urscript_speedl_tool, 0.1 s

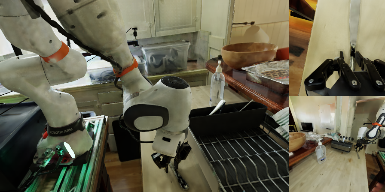R 43 486 412, -5 99 13, 95 0 33, 32. Camera 503, -5 43 90, 99 11 0

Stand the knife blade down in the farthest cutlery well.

speedl(in_tool([0.000, 0.000, 0.000, -0.02, -0.01, -0.01]), a=5)
rq_move(157)
